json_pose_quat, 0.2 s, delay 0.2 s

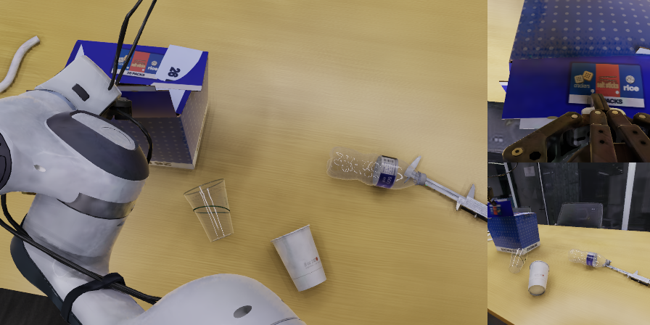R 511 502 307, 57 7 -82, -15 99 -2, 1. Camera 219 216 989, 33 7 -94, 21 -98 0
{"arm": {"position": [0.511, 0.502, 0.307], "rotation": [0.300, -0.073, 0.951, 0.012], "gripper": 0.001}}

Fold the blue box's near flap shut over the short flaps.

{"arm": {"position": [0.558, 0.523, 0.278], "rotation": [0.227, -0.071, 0.971, 0.018], "gripper": 0.000}}
